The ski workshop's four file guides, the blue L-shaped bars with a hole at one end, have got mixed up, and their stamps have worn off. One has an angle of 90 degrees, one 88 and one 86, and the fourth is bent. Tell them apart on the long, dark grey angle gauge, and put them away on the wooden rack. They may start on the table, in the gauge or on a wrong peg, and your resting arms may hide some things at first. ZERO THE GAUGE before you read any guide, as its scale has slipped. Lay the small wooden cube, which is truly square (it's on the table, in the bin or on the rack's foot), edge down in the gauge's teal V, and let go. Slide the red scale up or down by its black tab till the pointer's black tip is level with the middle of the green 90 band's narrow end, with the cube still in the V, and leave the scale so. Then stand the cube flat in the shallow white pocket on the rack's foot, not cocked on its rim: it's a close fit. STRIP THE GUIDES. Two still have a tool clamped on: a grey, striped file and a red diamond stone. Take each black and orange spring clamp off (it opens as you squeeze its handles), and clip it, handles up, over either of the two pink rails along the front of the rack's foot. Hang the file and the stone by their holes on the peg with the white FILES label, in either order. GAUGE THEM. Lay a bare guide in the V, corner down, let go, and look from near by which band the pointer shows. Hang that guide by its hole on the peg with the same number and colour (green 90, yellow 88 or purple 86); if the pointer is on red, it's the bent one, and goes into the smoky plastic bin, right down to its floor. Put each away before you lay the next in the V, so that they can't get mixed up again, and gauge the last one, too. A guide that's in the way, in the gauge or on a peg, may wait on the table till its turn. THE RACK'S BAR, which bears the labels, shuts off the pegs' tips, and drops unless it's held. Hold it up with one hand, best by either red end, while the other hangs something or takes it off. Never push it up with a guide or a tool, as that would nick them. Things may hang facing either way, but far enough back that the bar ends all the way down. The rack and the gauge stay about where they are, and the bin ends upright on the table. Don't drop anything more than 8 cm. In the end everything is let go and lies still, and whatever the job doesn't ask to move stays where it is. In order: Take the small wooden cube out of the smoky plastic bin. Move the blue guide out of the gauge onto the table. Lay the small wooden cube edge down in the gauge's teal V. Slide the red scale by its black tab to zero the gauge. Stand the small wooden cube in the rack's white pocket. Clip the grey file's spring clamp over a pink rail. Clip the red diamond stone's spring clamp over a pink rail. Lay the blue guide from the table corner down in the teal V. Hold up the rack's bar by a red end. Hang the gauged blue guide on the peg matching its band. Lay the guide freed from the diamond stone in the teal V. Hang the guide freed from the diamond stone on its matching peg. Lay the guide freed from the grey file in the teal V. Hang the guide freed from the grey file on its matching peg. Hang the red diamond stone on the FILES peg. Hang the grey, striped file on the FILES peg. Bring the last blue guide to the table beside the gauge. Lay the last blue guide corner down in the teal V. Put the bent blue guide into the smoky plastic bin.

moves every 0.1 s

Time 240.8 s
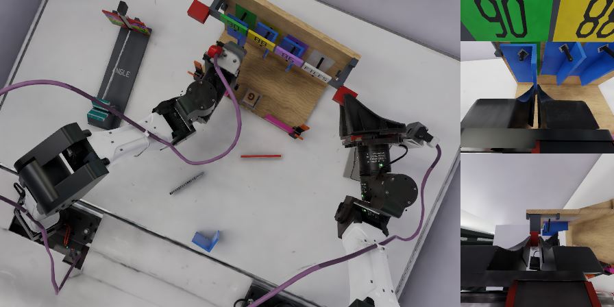C588 R556662282497499600500600501017 L509690318550511586586499449005

L509501516
L506500511
L503500506
L501500503
L501499502
L501499502
L501499502
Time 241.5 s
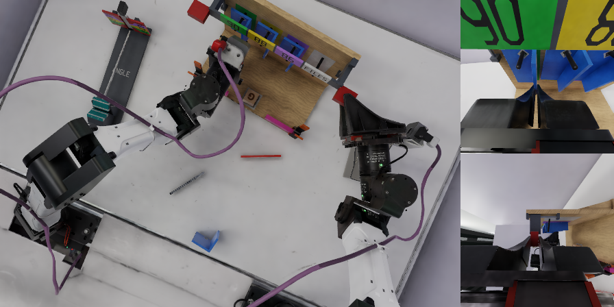C588 R556662282497499600500600501017 L511691320551509586586499449005

L501499502
hold
hold
hold
hold
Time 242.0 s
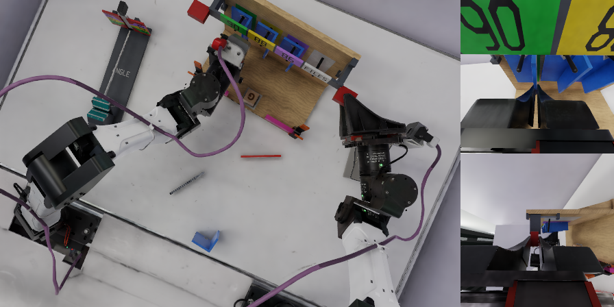C588 R556662282497499600500600501017 L511690321551509586586499449005

hold
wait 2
L499501500500500500515
L499501500500500500515
L499501500500500500514
hold
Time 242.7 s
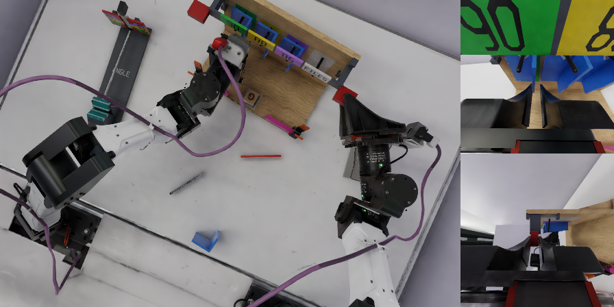C588 R556662282497499600500600501017 L511690321551509586586499449018

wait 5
L500502499
L499502499
L499503499
L499502499
L499502499
L499503499
L499502499
L499503499
L500503499
L500503499
L499502499
L499502499
L499502499
hold
hold
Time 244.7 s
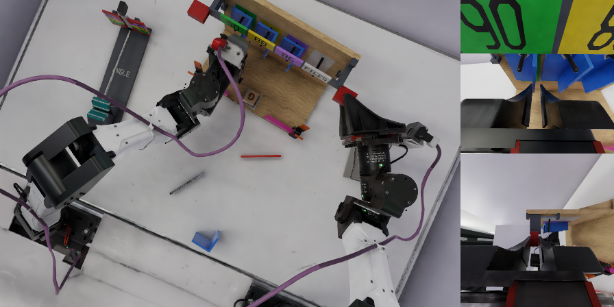C588 R556662282497499600500600501017 L511690321551509586586499449019

hold
L496499492
L492498485
L488496476500501501500
L489484472501501500500
L499471468501506500500
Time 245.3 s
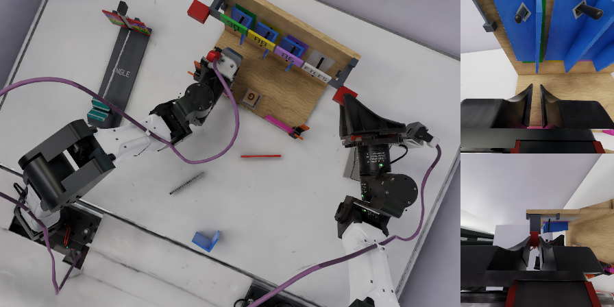C588 R556662282497499600500600501017 L505699314551518584585503448019

L508465467500509502500
L514473461495515509506
L516488454490519518506
L519503442485525526510
L521510434482529531507
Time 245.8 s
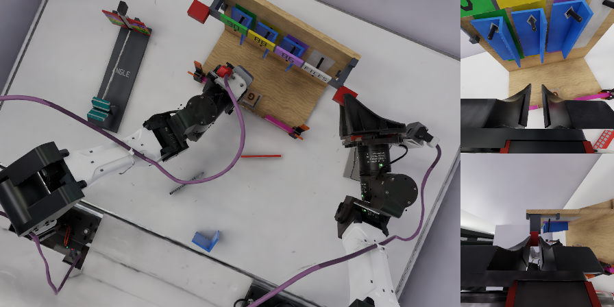C588 R556662282497499600500600501017 L510694300562532572573509432027

L523510430481531533511
L521507428481532534507
L517506426480532535510
L513509425480532536507
L508517427480531536507
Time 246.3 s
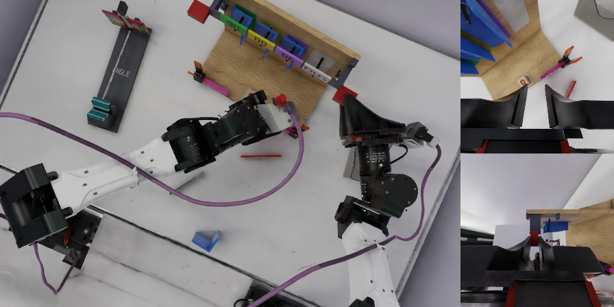C588 R556662282497499600500600501017 L523692277567564538539513409042

L500530428480530538500
L490535436481525537500
L486527445483522533500
L485516455487517526500
L486508462489515521500
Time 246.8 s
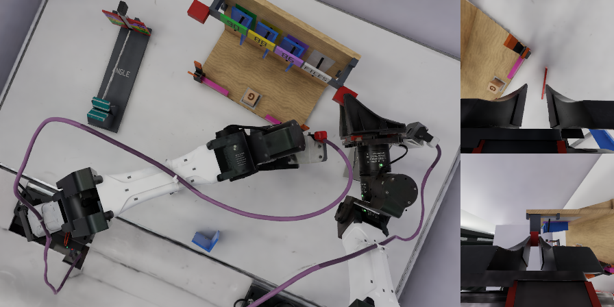C588 R556662282497499600500600501017 L527701259549587509509505401044

L485504472492510516500
L486502480494507511500
L486502486496504508500
L489500490497502506500
L493498492498502504500
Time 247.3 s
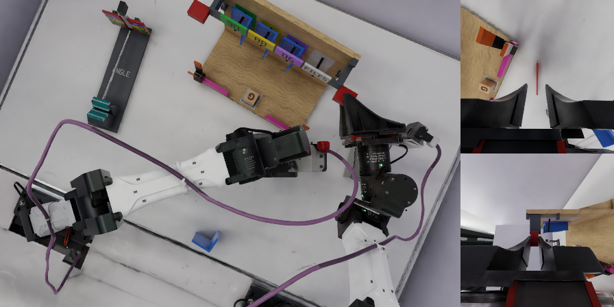C588 R556662282497499600500600501017 L525702254541591502503501400044

L494498492498502503500
L496498493498501502500
L499498495
L500497497
L501498499
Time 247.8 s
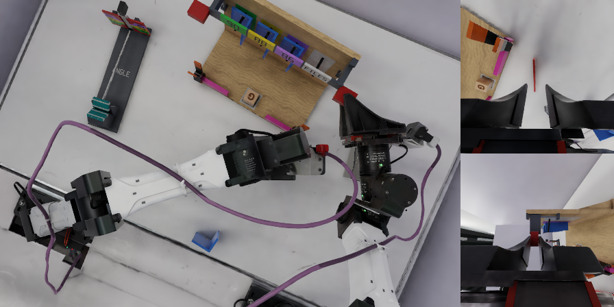C588 R556662282497499600500600501017 L524701253539592500501500400044

hold
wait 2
L500508499
L499515497
L499522497
L499525497
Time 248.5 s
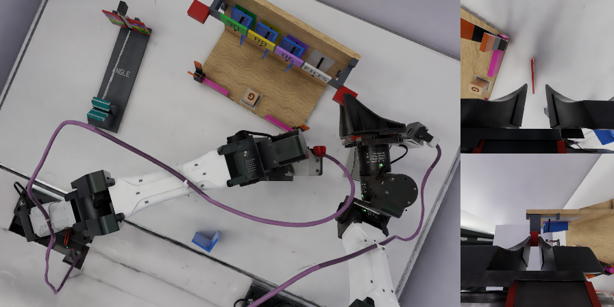C588 R556662282497499600500600501017 L522706252537593499501499400044

L503520499
L505516501501499497500
L505512500501499497500
L504510498
L503507495
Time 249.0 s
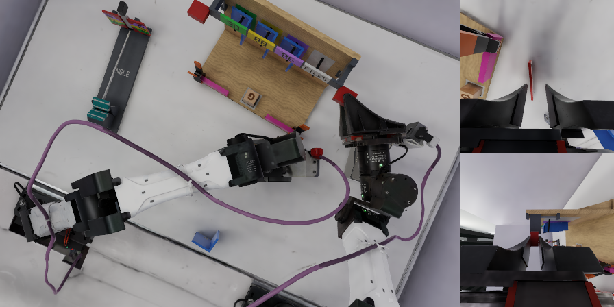C588 R556662282497499600500600501017 L523711251538593499500499400044

L502504493
L502500491
L501497490
L501494490
L500493491501497499500
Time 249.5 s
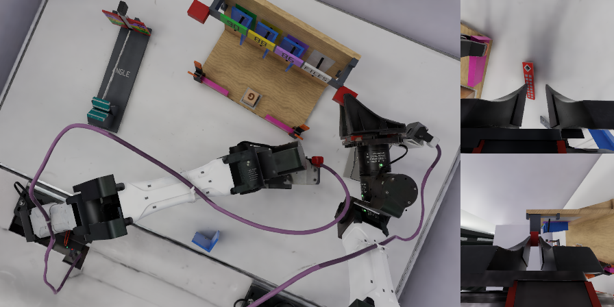C588 R556662282497499600500600501017 L523712247537593498499498400044

L500492495501497499500
L499491499501497499500
L499492507502497498500
L498492513502497499500
L498492518502497499500
L499492520502497498500
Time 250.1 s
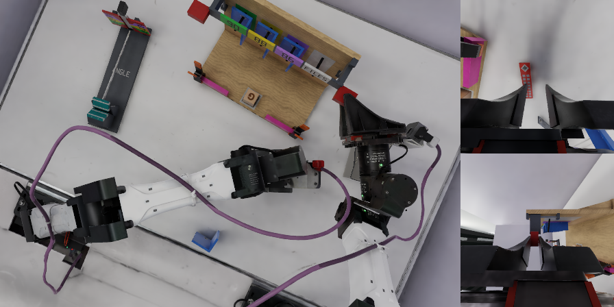C588 R556662282497499600500600501017 L523712245537593498499498400044

L499492519502497498500
L500492516502498498500
L501493511
L502493508
L502493507
L502492507
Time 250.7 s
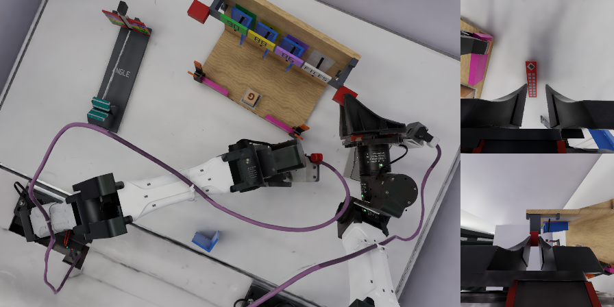C588 R556662282497499600500600501017 L523712248537593498501498400044

L502492507
L502493507
L501494506
L501495504
L501496502
